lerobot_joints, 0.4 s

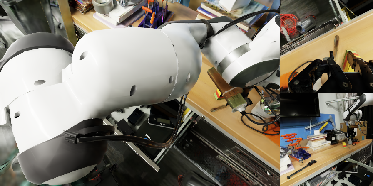R joints -23 36 12 -81 -8 118 3, 706 -171 452, 2 -2 -100, 22 98 -1, 35. Camera 287 -242 1052, 25 40 -88, 83 -55 -2
{"j1.pos": -22.7, "j2.pos": 35.5, "j3.pos": 12.2, "j4.pos": -80.9, "j5.pos": -8.4, "j6.pos": 118.2, "j7.pos": 2.7, "grip.pos": 41}

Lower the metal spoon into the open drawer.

{"j1.pos": -22.4, "j2.pos": 38.7, "j3.pos": 12.4, "j4.pos": -76.2, "j5.pos": -8.0, "j6.pos": 115.5, "j7.pos": 2.4, "grip.pos": 41}
